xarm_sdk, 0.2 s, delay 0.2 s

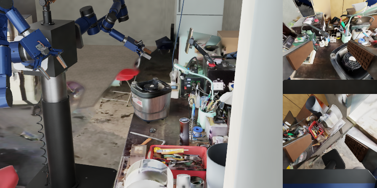R 238 -500 536, 58 2 -82, -50 -78 -37, 75. L 425 385 383, 82 20 -53, 16 -98 -13, 75. Camera 857 -1698 969, -21 90 -37, 97 23 0
right.set_servo_cartesian([238.3, -500.3, 536.2, -155.5, -26.1, -44.1])
right.set_gripper_position(850)
left.set_servo_cartesian([425.2, 384.7, 383.3, -166.2, -57.1, -2.3])
left.set_gripper_position(850)

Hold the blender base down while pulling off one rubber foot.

left.set_servo_cartesian([357.1, 307.8, 284.3, -178.3, -45.9, -2.4])
